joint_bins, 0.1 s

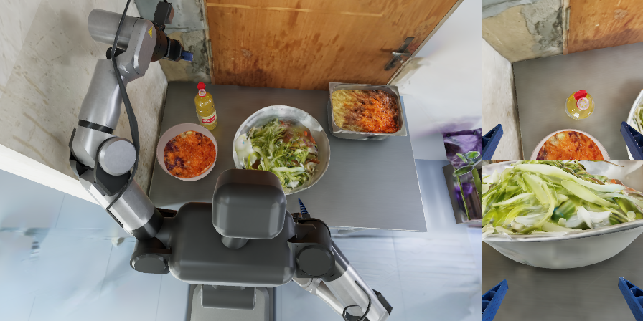R joints 48 -50 41 -126 117 46 38, 183 -211 64, 96 12 -26, 12 -99 0, 101. L joints 24 164 39 -53 -30 -71 -92, 538 219 510, 57 -10 -82, -16 -99 1, 101. Camera -41 -11 1164, 34 0 -94, 5 -100 1

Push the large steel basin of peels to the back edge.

127 129 127 127 124 125 125 255 128 128 128 128 128 128 128 255
